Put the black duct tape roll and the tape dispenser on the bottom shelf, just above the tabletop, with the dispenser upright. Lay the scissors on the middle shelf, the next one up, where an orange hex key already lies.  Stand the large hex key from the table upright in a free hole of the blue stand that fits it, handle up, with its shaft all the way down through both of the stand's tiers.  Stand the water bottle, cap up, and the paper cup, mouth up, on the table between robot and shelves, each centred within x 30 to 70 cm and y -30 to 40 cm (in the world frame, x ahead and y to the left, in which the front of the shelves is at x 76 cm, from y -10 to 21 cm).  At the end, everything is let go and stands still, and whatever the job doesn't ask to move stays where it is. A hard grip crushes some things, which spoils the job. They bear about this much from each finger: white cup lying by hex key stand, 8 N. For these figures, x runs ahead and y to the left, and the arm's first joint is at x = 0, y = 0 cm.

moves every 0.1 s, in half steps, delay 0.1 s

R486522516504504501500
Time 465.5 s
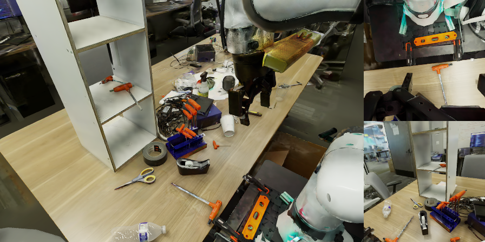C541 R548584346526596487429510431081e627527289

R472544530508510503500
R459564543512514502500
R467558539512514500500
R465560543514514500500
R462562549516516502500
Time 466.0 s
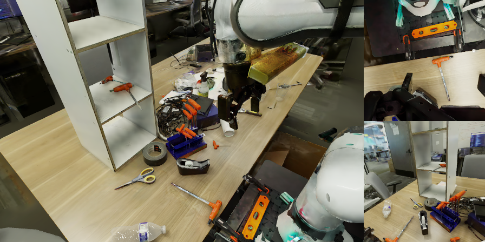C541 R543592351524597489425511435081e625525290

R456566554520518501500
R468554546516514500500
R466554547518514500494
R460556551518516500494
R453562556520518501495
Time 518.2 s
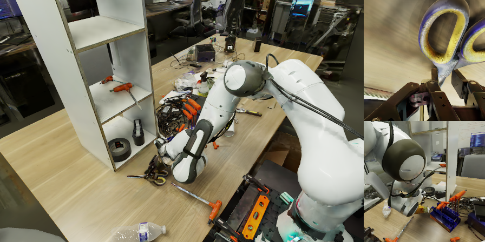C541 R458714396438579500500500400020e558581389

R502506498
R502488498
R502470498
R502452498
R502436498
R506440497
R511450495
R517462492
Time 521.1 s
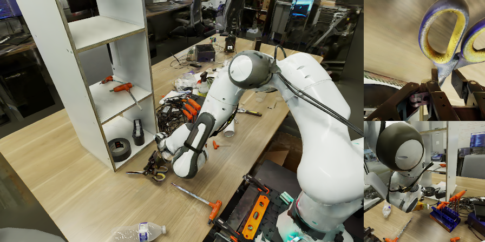C541 R459706395438579500500500400020e560574388

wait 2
R504452503500510500490
R504404503502520500490
R506356503504526499490
R512326497504526498490
R521360489503518496490
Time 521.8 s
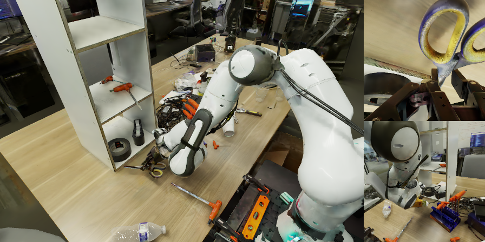C541 R456696397437577505491500400020e559567384

R531360492501516496490
R540362495501516496490
R538350501499516496490
R537338503499514496490
R537332507499514496490
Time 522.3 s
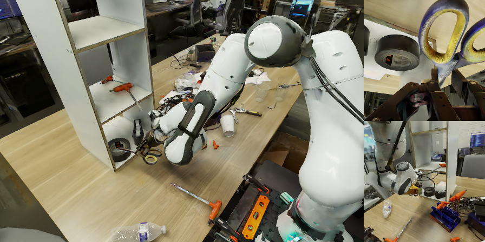C541 R453670398436576513481500402020e562546372

R540334511499514494490
R535342520501514494490
R527348525501514494490
R502372544501516492490
R474394562501516492490
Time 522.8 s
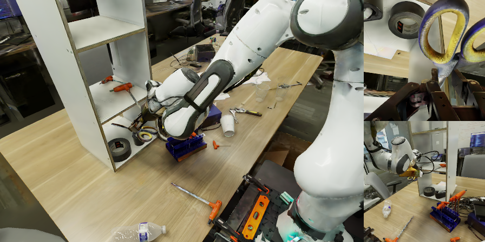C541 R452638402436575517473499404020e573530360

R451430571501514492490
R434456571499512494490
R430478567497510494490
R444494551498506496490
R441506556498504498490
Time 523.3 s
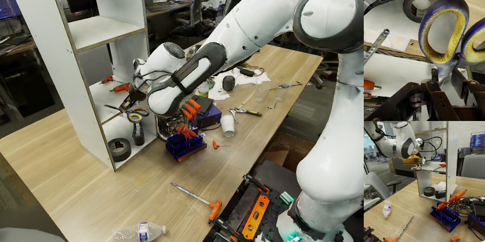C541 R443626413440577522466501406020e571528354

R437516562498504498490
R428520572498504496490
R439518560
R435520563500504498490
R432522565
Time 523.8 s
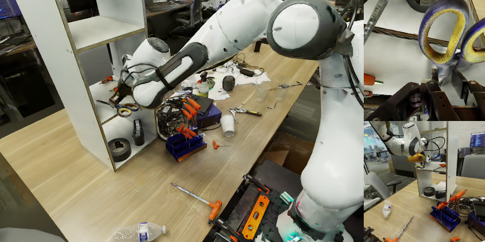C541 R432626421441578522463499407020e562534359

R426524572
R439522560501502496490
R439524562
R443524560
R445522559
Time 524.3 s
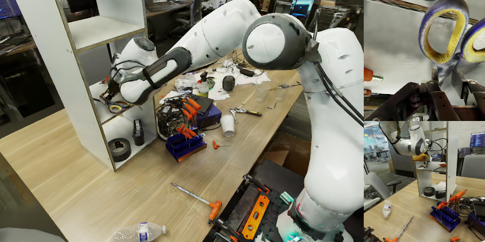C541 R420629430442578523462498408020e554544364

R451522555504502498490
R458520550
R471518540
R478520535
R486520532
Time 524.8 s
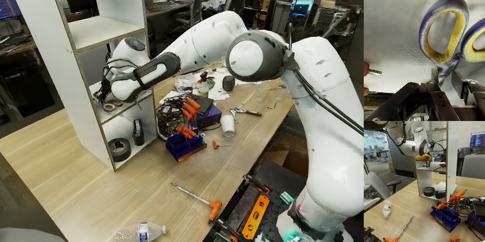C541 R412631435442578523461498408020e548552367

R490522530
R491524527
R493524525
R497524523
R501524520
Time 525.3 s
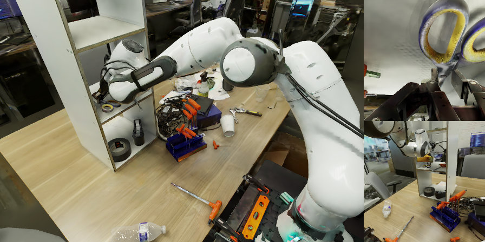C541 R410633437442578523461498408020e546556369

R502518518503502496490
R504514518503502496490
R504510518503502496521
R506508515503502496521
R508508515503502496521
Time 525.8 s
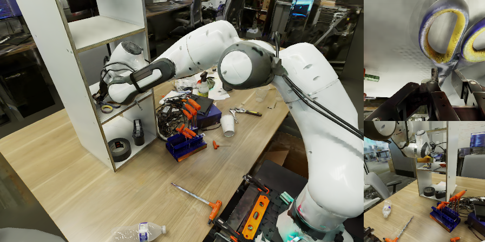C541 R409635438442578523461498408024e545558369

R508510513503500496513
R505510507502500498505
R502508504
hold
hold
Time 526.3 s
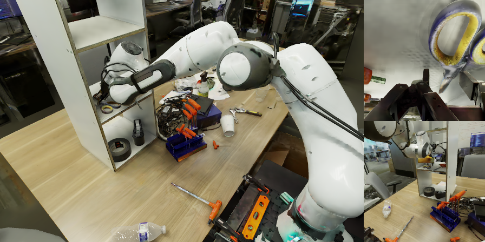C541 R410636440443579525460500408041e545559369

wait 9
R513478492
R527460487
R546452468
R568452447
R577462438
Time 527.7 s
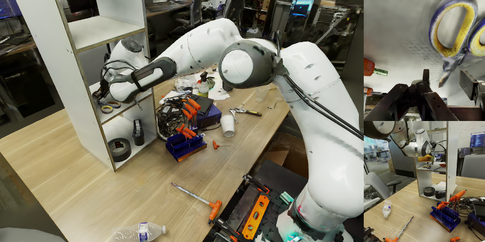C541 R411632439443578525460500408041e546556368

R587476424498498496500
R594484415
R597490409498496496500
R583492425
R585498423498496496508
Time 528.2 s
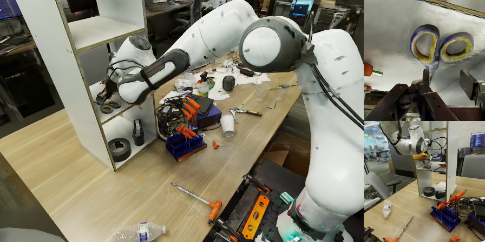C541 R420628429443579524462501408041e554543363

R584502419497496494508
R585504411497494494506
R573502426498496496500
R569510423497494494500
R567520421499492492500
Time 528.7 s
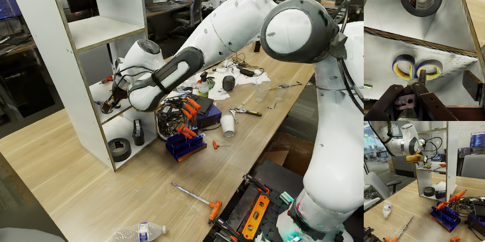C541 R430629416445581521465501406049e560534358

R566528413499490490500
R556522430499492492500
R556524430499490492506
R555526428499490492506
R556532420499488492505
